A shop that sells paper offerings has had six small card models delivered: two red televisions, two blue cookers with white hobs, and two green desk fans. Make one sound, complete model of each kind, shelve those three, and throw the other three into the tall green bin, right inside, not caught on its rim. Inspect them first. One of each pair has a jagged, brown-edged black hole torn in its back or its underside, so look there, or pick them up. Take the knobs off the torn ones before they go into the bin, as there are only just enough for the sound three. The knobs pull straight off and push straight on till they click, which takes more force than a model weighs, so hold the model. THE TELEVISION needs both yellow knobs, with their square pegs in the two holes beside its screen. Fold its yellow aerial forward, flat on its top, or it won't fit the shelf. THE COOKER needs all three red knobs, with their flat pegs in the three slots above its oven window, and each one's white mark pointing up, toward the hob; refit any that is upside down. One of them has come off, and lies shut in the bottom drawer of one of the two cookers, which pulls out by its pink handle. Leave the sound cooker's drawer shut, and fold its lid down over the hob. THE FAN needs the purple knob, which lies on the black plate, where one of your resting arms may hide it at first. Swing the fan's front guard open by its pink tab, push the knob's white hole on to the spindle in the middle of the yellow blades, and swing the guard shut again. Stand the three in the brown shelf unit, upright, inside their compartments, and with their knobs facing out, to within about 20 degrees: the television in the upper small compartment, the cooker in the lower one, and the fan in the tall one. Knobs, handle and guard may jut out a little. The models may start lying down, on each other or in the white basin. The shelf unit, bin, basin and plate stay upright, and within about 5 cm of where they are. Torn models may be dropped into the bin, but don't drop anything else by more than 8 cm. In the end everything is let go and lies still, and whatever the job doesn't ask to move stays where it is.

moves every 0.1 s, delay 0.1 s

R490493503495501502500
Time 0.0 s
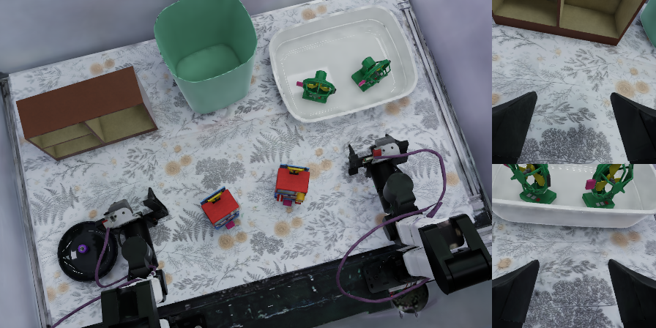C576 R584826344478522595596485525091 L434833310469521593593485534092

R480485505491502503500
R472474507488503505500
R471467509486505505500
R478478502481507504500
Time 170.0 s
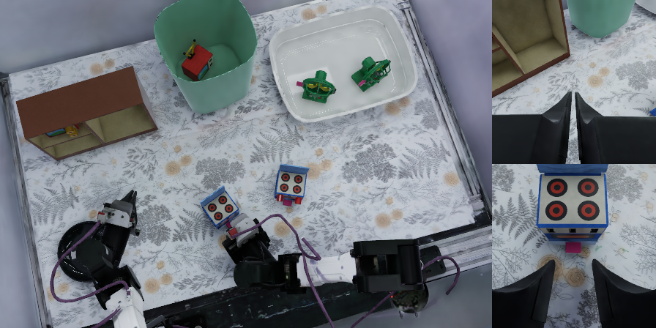C576 R498837291448548570580499560049 L443813308530517594594511468004

L552524466491522497500
L553525465491522497500
L549524467491521497500
L550522467491522497500
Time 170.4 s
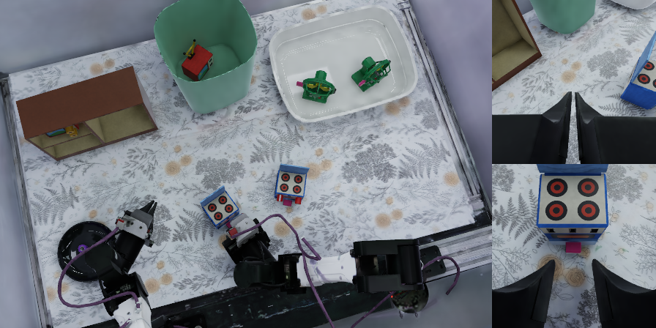C576 R498837291448548570580499560049 L454814302544520588588512453004

L551521468491523497500
L545521471490520497500
L546519476490521497500
L542517482490519497500
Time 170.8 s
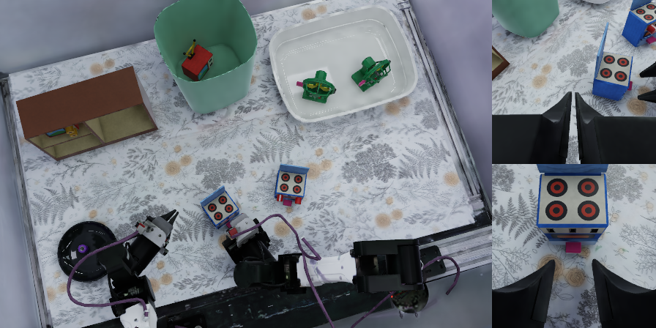C576 R498837291448548570580499560049 L466816297559523577577511437004

L540514486491518498500
L530509490494514498500
L521504497496510499500
L515504501496508499500
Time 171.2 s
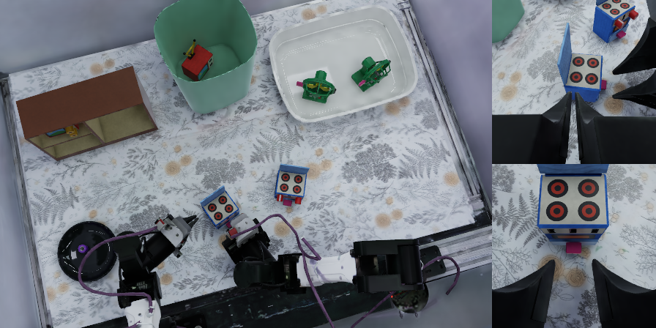C576 R497836291447548570580500560049 L477819294571527565566506426004

L514503504497507499500
L512501504498506500500
L510500504499505500500
L509499504500505500500
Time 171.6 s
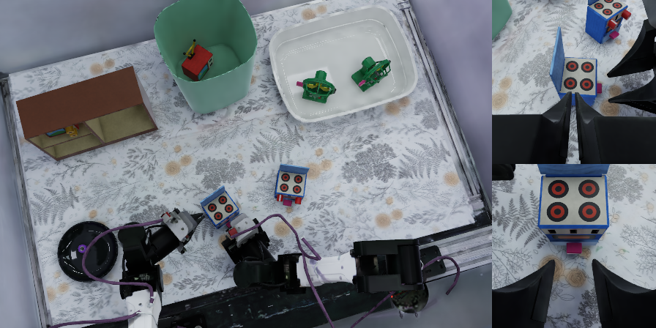C576 R497836291447548570580500560049 L481820295575529560562503422004

L508499505500504500500
L508500504500504500500
L507500503500504500500
L504499501
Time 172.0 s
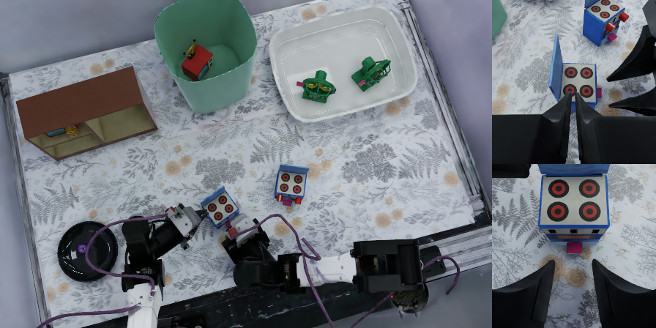C576 R497836291447548570580500560049 L483820297577529557559503419004

L502500499
L502500498
L502500497
L502500497
L502500497
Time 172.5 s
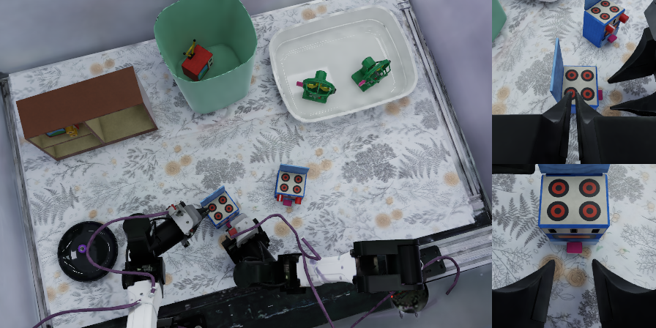C576 R497837291447548570580500560049 L483820298577529557559504419004

L502500497
L502500497
L502500497
L502500497
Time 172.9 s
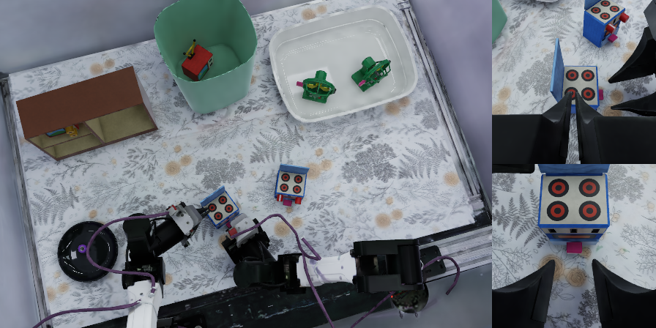C576 R497837291447548570580500560049 L483820298577529557558504419004

L502500497
L501500498
hold
hold
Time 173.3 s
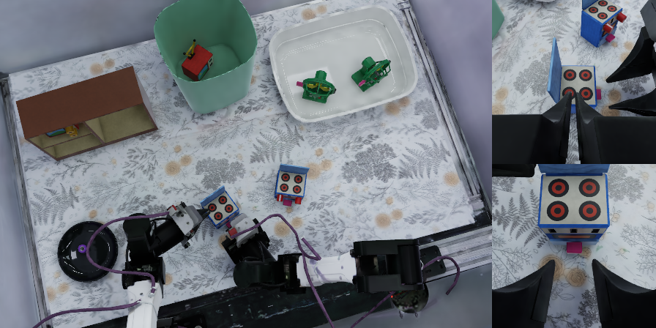C576 R497837291447548570580500560049 L484820297578529556557503418004

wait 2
R498502504 L503509502
R496504507 L506518503
R493506511 L507524504500500501500
R490506513500501501500 L506528503
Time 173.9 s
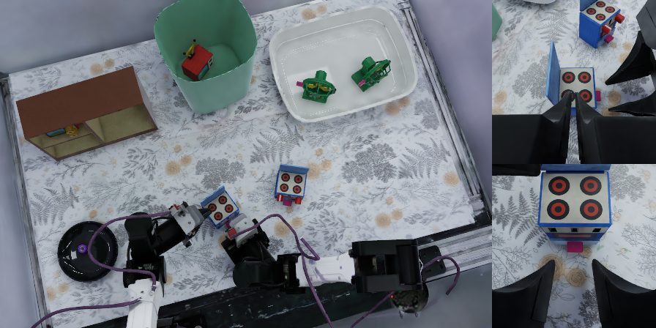C576 R497838291448549569579499561049 L486822298580529554555504416004

R490503515 L503525502
R491499516501502503500 L501520503501497501500
R493497512502501503500 L499516503501497501500
R494495510502500503500 L498513502500496501500
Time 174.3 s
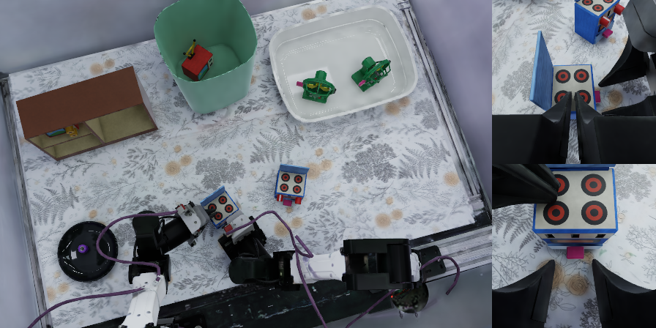C576 R495841293449550570580500559049 L488827298580529552554504416004

R495495508 L497511501499496501500
R496495508 L497510499499496501500
R497495508 L497511498498496501500
R498496508 L497511498497496500500
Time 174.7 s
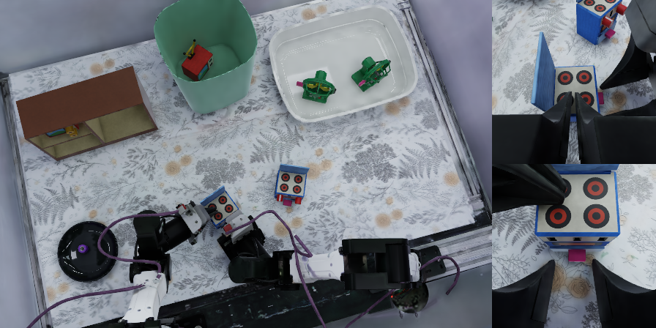C576 R495840293448549570580500560049 L488827299580528553554506416004

R498497507501501501463 L497512497497496500500
R499498504501500500463 L497510497497497500500
R500499501500500500472 L498508498497498501500
R499499500500500500491 L498508498496498501500
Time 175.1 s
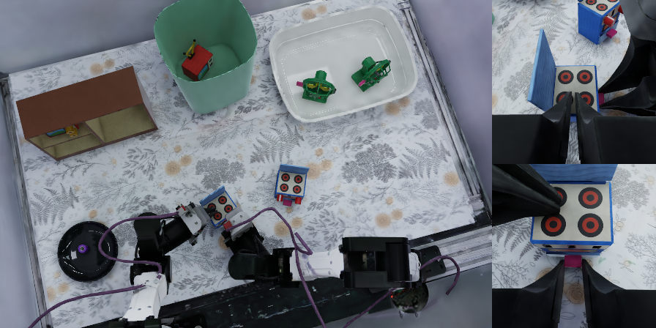C576 R494840295448548571580500559022 L488827299579527554555506417004

R499499500500500500491 L499508497496499501500
R499499500500500500491 L499508497496499500500
R502499497 L499508497496499500500
R504499494 L499507497496499500500
R508500488 L499507497497499501500
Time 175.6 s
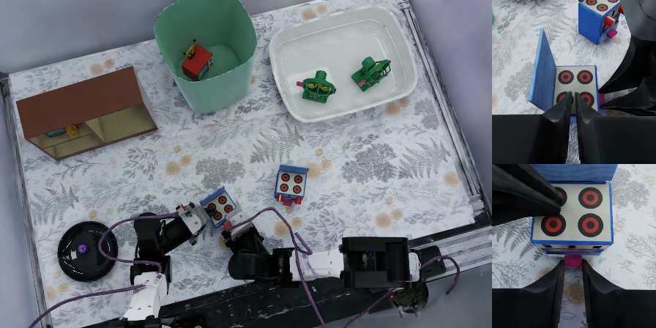C576 R494840295448548571580500559022 L488827299579527554555506417004

R512500482 L499507497497499501500
R517500479 L499507497497499501500
R521500475 L499507497497499501500
R519500477 L498507497497499501500
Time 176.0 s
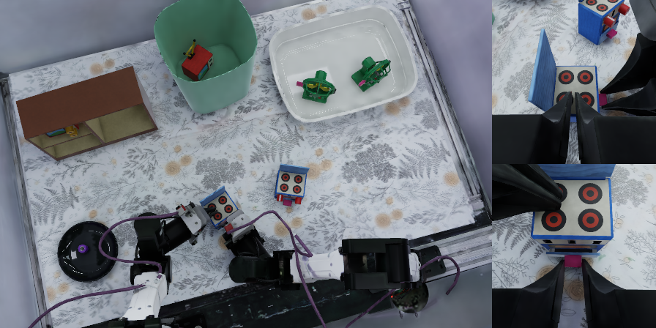C576 R496840293448546572581500558022 L488827299579527554555506417004

R519500478 L498507497497499501500
R517500481 L498507497497499501500
R517500481 L499507496496499500500
R515500484 L499507496496499501500
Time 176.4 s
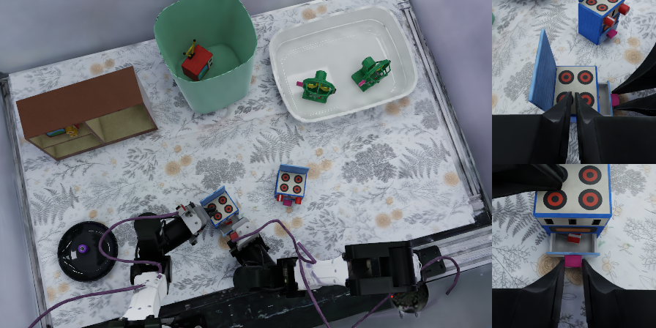C576 R498840289448546572581500558022 L488827299579527554555506417004

R515500485 L499507496496499501500
R515501485 L499507496497499501500
R515501485 L499507497497499501500
R515501485 L499507497496499500500
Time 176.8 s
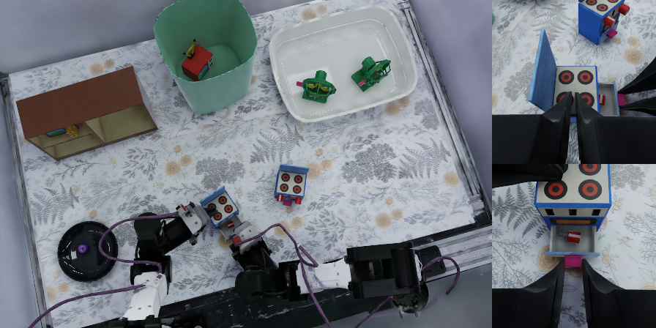C576 R499840288448546572581500558022 L488827299579527554555506417004

R514500486 L499507497496499501500
R514501487 L498507497497499501500
R513501488 L498507497497499501500
R512501489 L499507497496499501500
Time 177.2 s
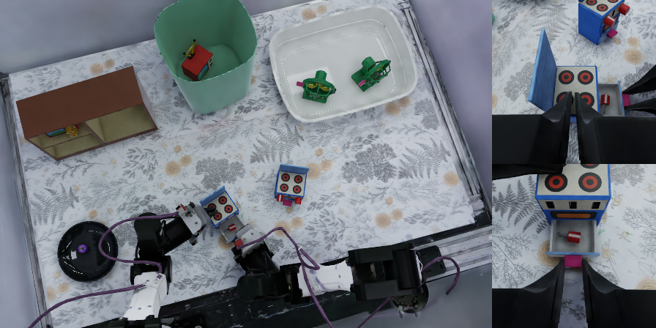C576 R500840286449546572581500558022 L488827299579527554555506417004

R512501490 L499507497496499500500
R511500490 L499507496496499500500
R511501491 L498507497496499501500
R511501491 L499507497497499501500
R510500492 L499507497497499501500
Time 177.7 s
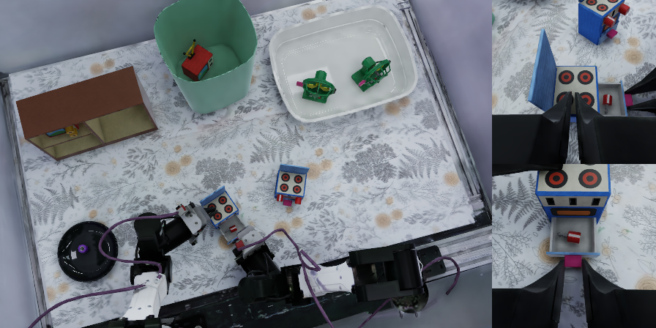C576 R501840284448546572581500559022 L488827299579527554555506417004

R507501496 L499507496496499501500
R504501498 L498507497496499501500
R502501499 L497508497496499501500
R502501499 L497508497496499501500
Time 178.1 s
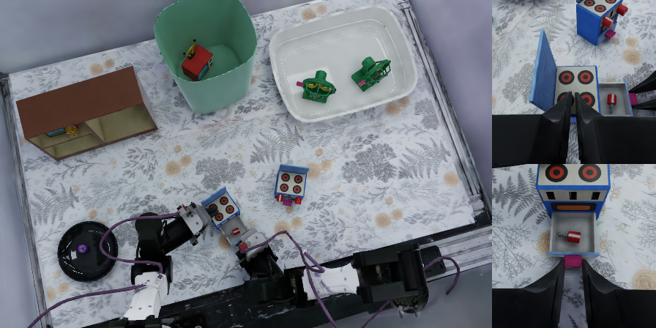C576 R502839284448547571581500559022 L488827299580527554554506416004

R502501499 L497507497496499501500
R502501500 L497507497496499501500
L497507497496498501500
L497507498497498501500
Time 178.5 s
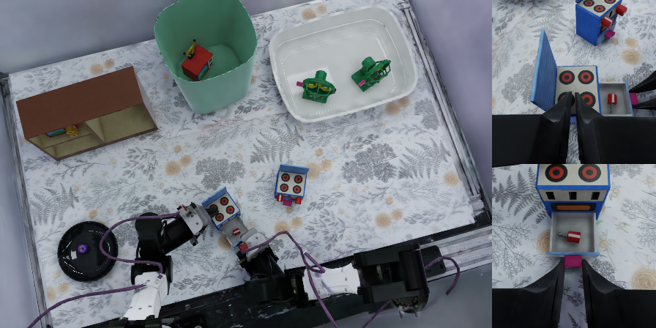C576 R503839283448547571581500559022 L489827299580527553554506416004

L497508498497498501500
R500501501500500499515 L495497495496499501500
R500501500500500499515 L494486493496499501500
R504493496500500499513 L492475491496500500500
R505482492 L492465492497501500500
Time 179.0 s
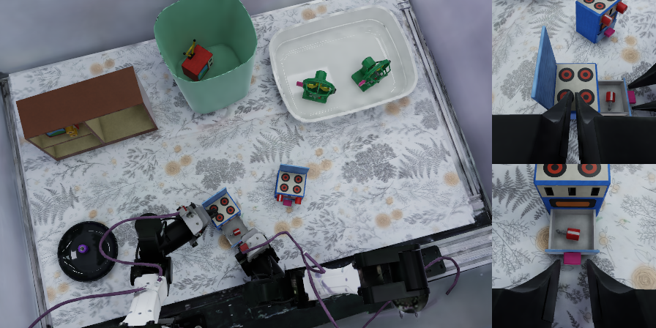C576 R504840283448549570580499559035 L488827297579530554556503417004

R505471492 L483461490501503499500
R504465494 L475461486504504499500
R501473501502502501500 L480470486506505499500
R496482506502497496490 L481472480506507498500
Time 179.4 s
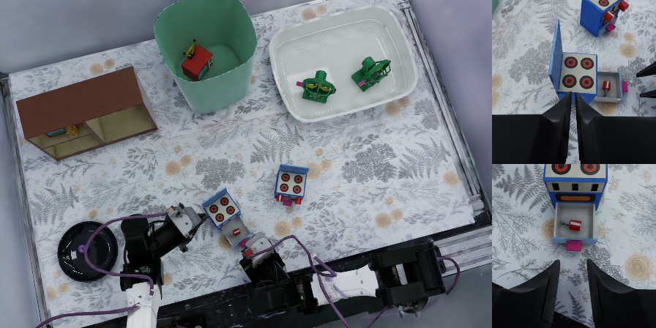C576 R507834278447550568579500561035 L478822294574535557561499421004

R490489508502491492490 L482470477507509497500
R488491507501491493492 L485468484508508497500
R485489508501487491500 L483464482510509497500
R482487508500484490500 L484466477510510497500
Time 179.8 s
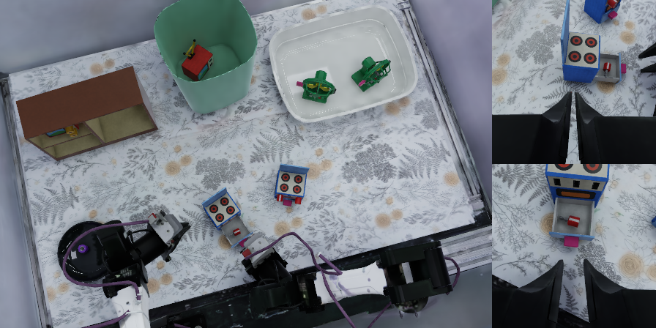C576 R507834278447556564574495567026 L471820288575538555560497420004

R483487507501486492500 L487468482510508496500
R482487508500484491500 L484468480510507495500
R483488507501482490500 L488468477510507494500
R483488507501485492500 L488467484511505494500
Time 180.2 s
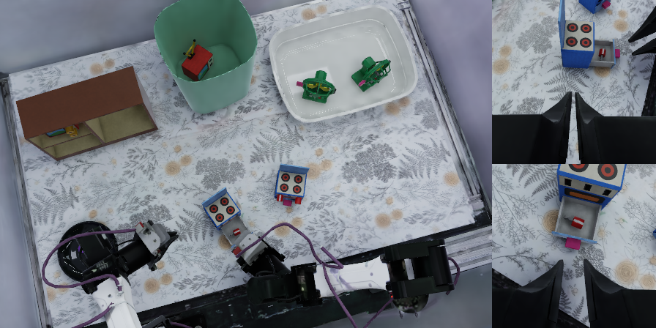C576 R505835279445562556565489575026 L464818283576539552557496418004

R482488508501483491500 L495468493512503495500
R482488507500481490500 L505471498513503497500
R481488509500478488500 L504473505512501498500
R481489510500477486500 L500475509512499498500
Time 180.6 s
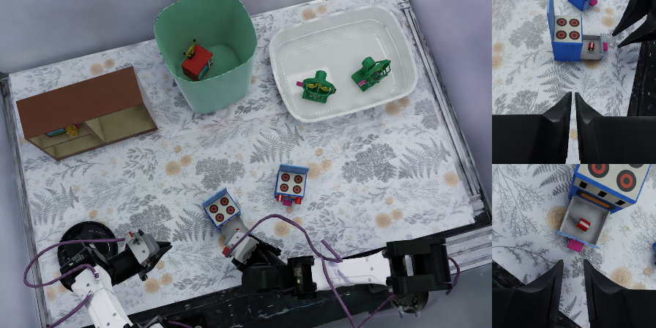C576 R503834279445571544550485585026 L462816277580537547553495415004

R482493509500476485500 L498476511511498498500
R483497508500475483500 L497477512511497498500
R486503508500474482500 L497479512510497498500
R489506509500474480500 L499484509507497497500
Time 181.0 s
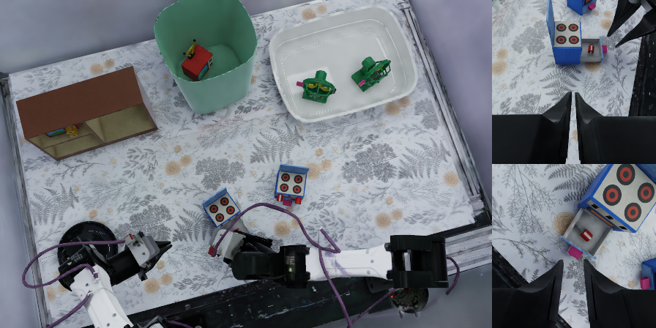C576 R499831280447578533532483593026 L462813278580535548552499415004

R490506509499474481500 L500489505505497497500
R489504509499474481500 L500494503502498498500
R489504510499474482500 L500498502
R490505510499474482500
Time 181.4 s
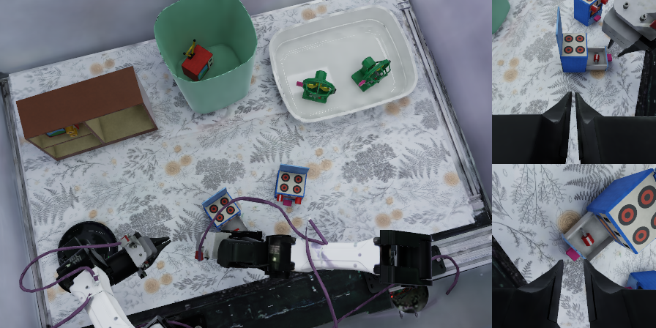C576 R496832280457588518505482598026 L462810280580530553554503416004

R492506510499474481500
R492506511499474481500 L500502500
R493506511498474481500 L500502500
R495507511498474481500 L500502500
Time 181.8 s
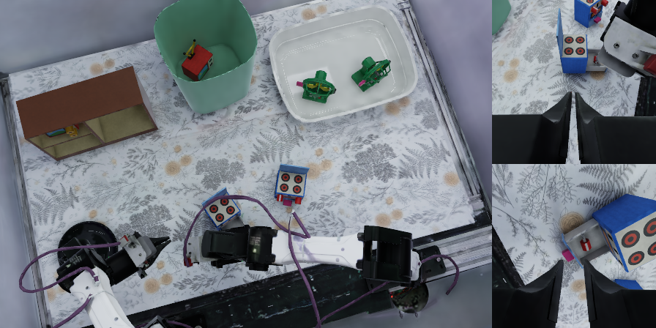C576 R493833280469595508481485597026 L462809280580530553555502416004

R497507511497474481500 L500502500
R498507511497474480500 L500502500
R498507511497474480500 L500502499
R499507512497474480500 L500502499
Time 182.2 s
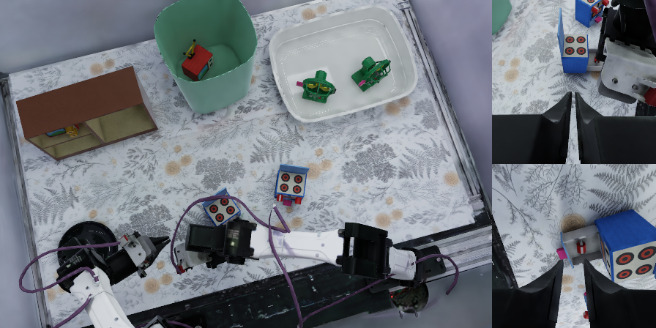C576 R491833280482598502462491592026 L462810281579530553555502416004

R503511511497481484500 L501502499
R507514511497487489500 L501502499
R510516511498492493500 L501502499
R505513511498495496500 L500502499
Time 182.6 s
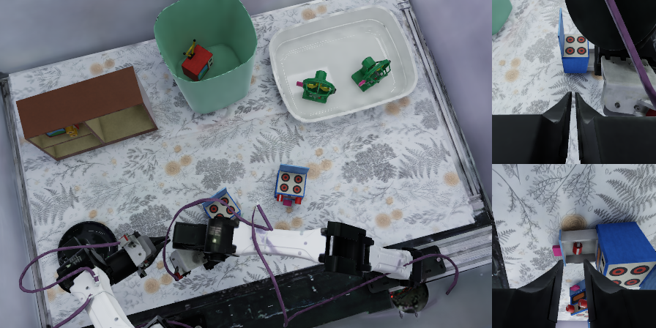C576 R492835280495600498447499584026 L461810281579530553555503416004

R502512510498497498500 L500502499
R499510509498497499500 L500502499
R498509508 L500502499
R498509509 L500502499
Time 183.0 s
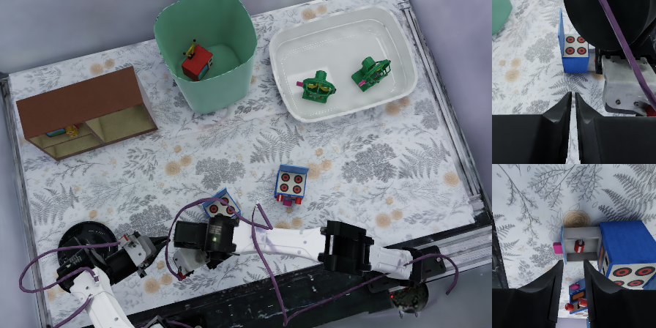C576 R493836280497600498446500584026 L461810281579530553555503416004

R498509509
R498509508
R498509505
R497506501
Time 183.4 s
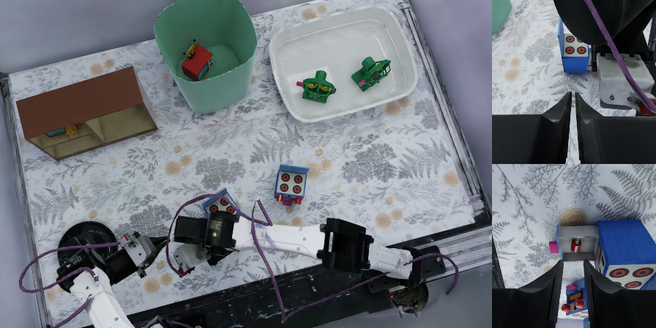C576 R493837282498600496445502583026 L461810281579530553555503416004

R496502499
R496498499
R496497499
R496497499
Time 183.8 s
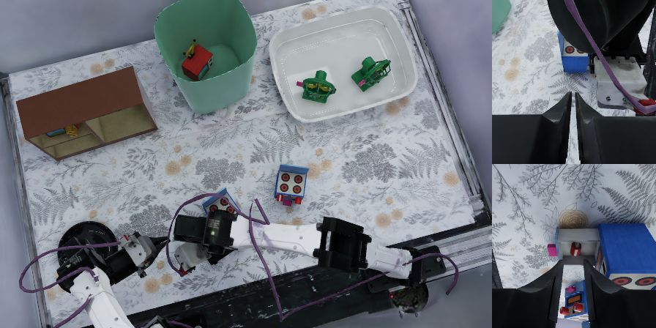C576 R494839282499600496444503583026 L461810281579531553555503416004

R496497499
R496497499
R497497499
R498497499
R499498499
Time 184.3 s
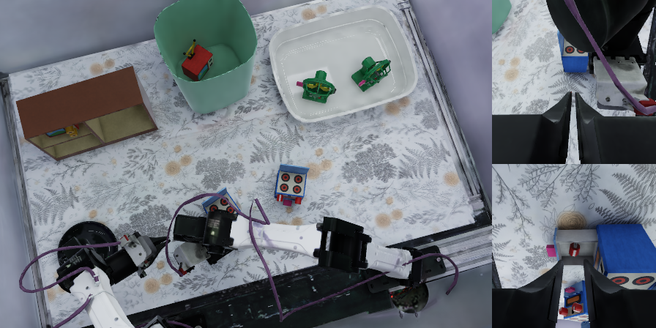C576 R493838283498600496444502583026 L461810281579531553555503416004

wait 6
R501503501502501500500
R502507502503502500500
R503509502503502500500
R505511503
R507509502
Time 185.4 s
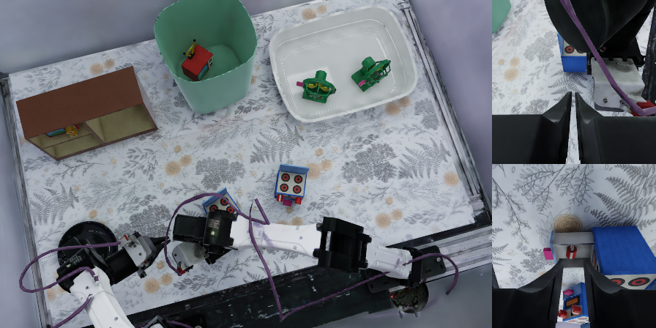C576 R492839283496600497444501583026 L461810280579531553555502416004

R506506502
R506504501
R507504501
R509507502
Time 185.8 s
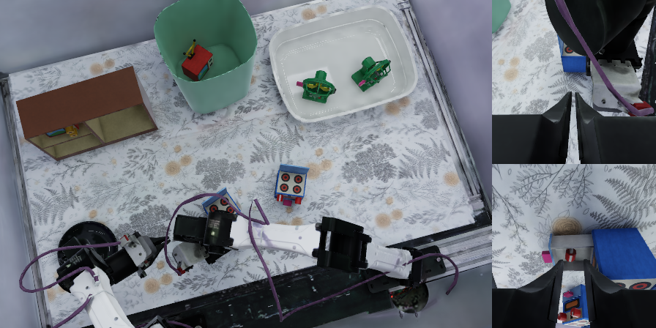C576 R491840283496600497445500583026 L461810280579531553555502416004

R510509502
R510510503
R506507503
R504505504
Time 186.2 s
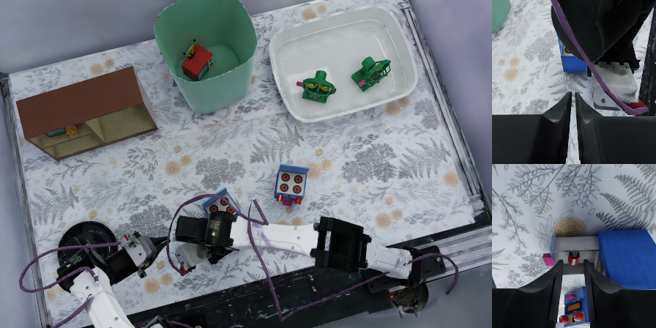C576 R493844283498600497445501583026 L461810280579531553555502416004

R504505503
R504503503
R504502503
R503500503
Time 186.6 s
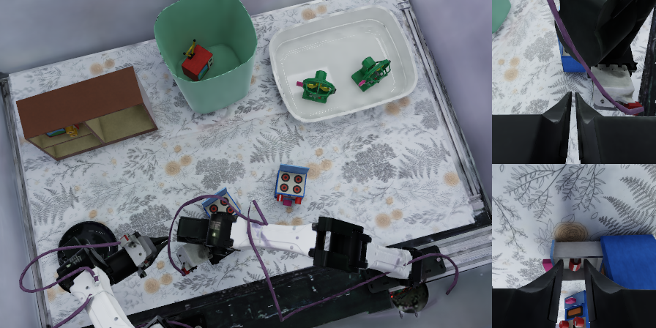C576 R494846283498600497445501583026 L461810280579531553555502416004

R503499503
R504499503
R504499503
R504499503
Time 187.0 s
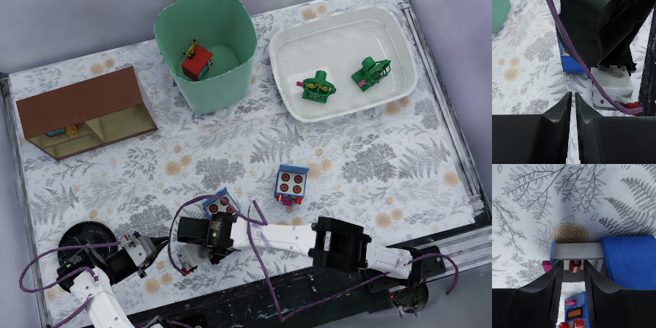C576 R494846283498600498445501583026 L461810280579531553555502416004

R504498503
R504498503500500500474
R504498503500500500474
R503497503500500500483
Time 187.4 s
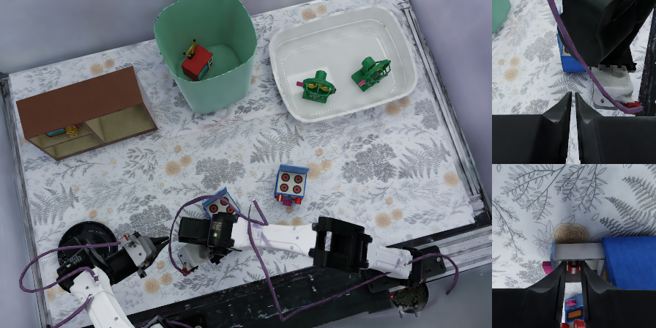C576 R494847283498600498445501583016 L461810280579531553555502416004

R501496503500500501487
R500496503500500501487
R500497502500500501487
R500496501
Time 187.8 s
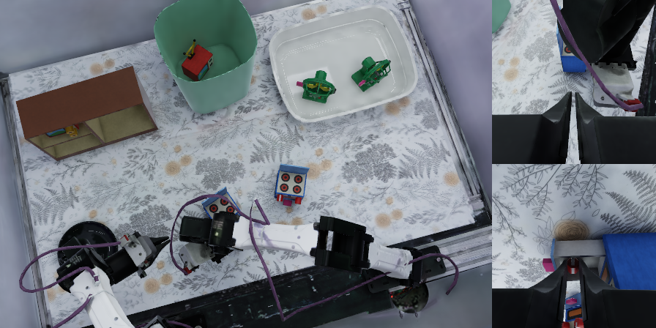C576 R495846284498600498445500584014 L461810280579531553555502416004

R500495500
R500491499
R500487499
R501483498
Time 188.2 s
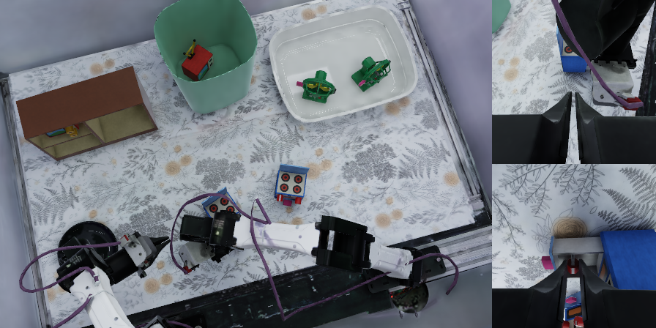C576 R495845284497600498445500584014 L461810280579531553555502416004

R500480498
R501477495
R502477492
R505475488
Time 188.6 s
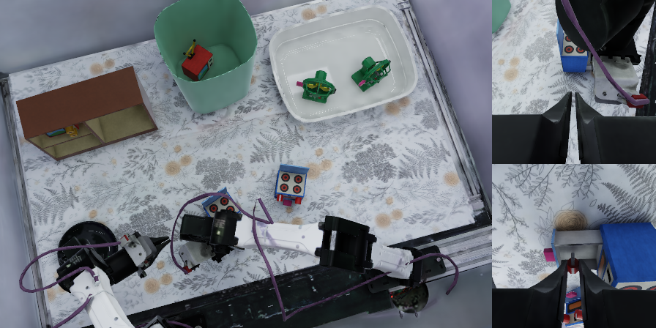C576 R496841284497600498445500584014 L461810280579531553555502416004

R507474484
R506480485
R505487487
R503495489
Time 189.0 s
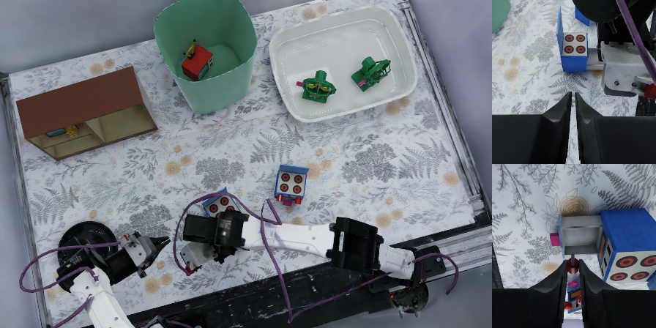C576 R497835283494600498445498584014 L461810280579531553555502416004

R503500491500500497490
R502500492
R502500492
R501500493
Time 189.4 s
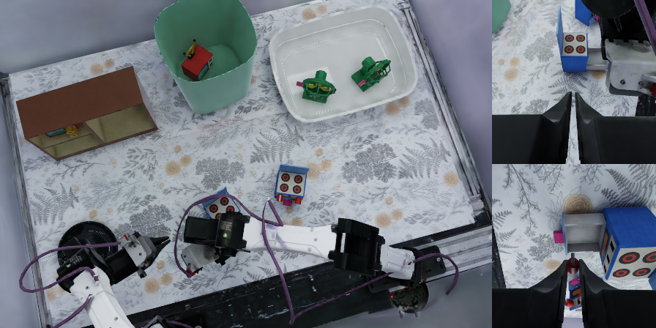C576 R497834282495600498445499583014 L461810280579531553555502416004

R499500496
R498501499
R498502501
R499504501
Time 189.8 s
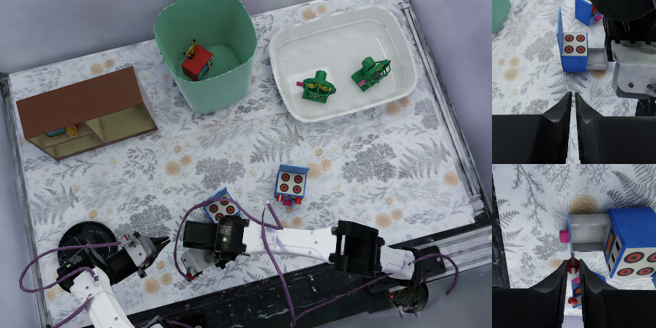C576 R497833280496600498445499583014 L461810280579531553555502416004

R500504501
R500504501
R500504501
R500504501
R500504501
R500504500
R500502500
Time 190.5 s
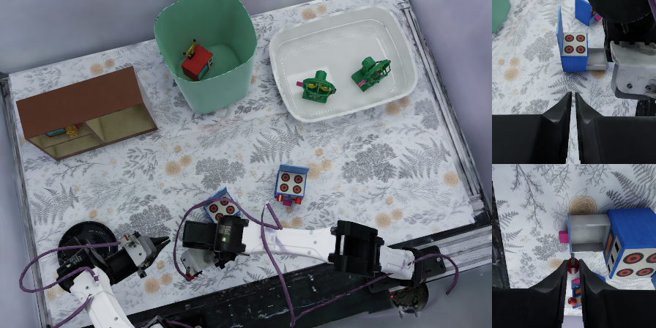C576 R497834280497600498445499583014 L461810280579531553555502416004

hold
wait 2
R506491501499508501490
R512482503498515501490
R515475506497522502490
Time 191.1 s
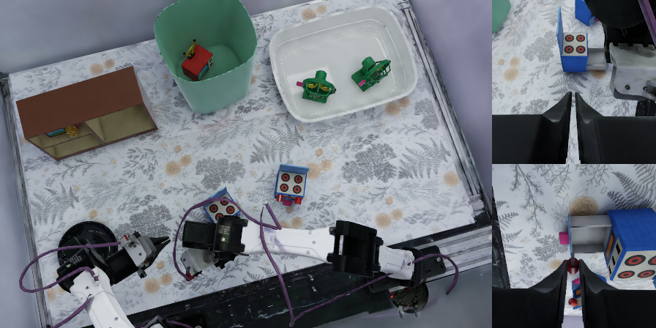C576 R498834280497600498448500585014 L461810280579531553555502416004

R517468509497526503490
R513463514497529505490
R510461516497530506490
R505463516496530506490
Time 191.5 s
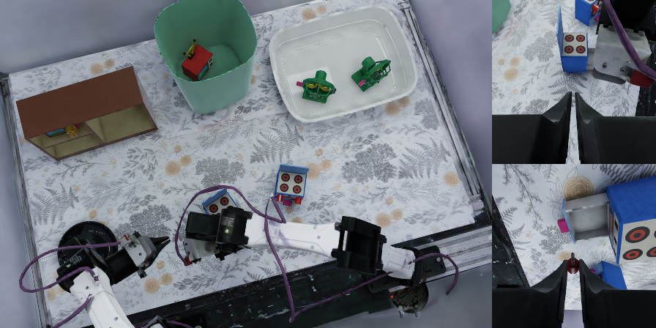C576 R501830285497600498469501595014 L461810280579531553555502416004

R504467516496530506490
R504470515496530505490
R504473515496530504490
R504475515496530504490
